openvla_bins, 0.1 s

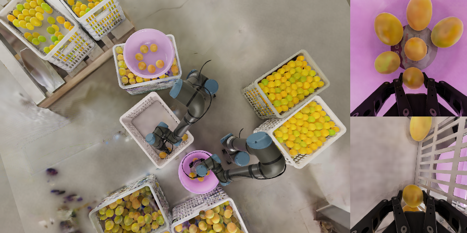R -61 302 1415, 42 45 79, 61 51 -61, 60. L 183 397 1416, -1 8 100, -93 37 -4, 57. Camera 1473, 1 -8 -100

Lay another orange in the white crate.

128 128 128 128 128 128 193 128 128 127 128 128 128 47
